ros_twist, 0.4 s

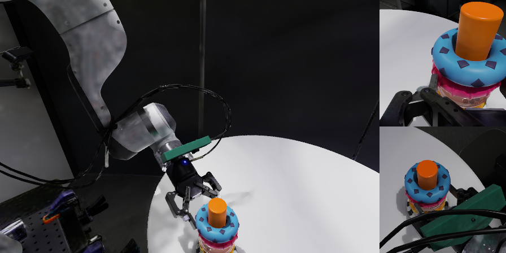R 433 -298 113, -13 -90 -42, -99 15 0, 80. Camera 196 -486 533, 60 65 -47, 73 -69 -1

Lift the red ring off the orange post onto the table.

twist: {linear: {x: -0.004, y: 0.003, z: 0.139}, angular: {x: 0.00, y: 0.00, z: 0.00}}
gripper: {position: 0.070}
